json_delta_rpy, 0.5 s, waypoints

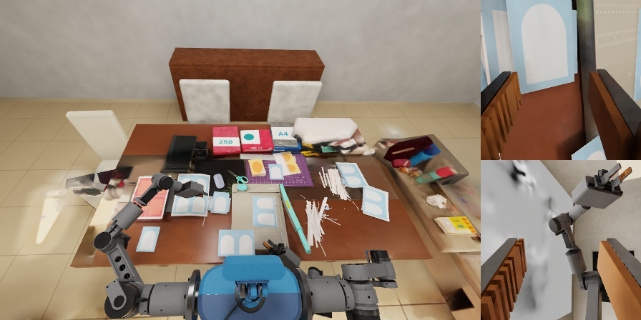R 226 -116 161, 58 72 37, 3 44 -90, 33. L 496 218 152, 14 -62 -77, -8 -78 62, 31. Camera -64 48 1156, 63 -3 -78, -2 -100 3

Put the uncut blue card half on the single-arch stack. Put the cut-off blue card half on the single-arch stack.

{"done": true}
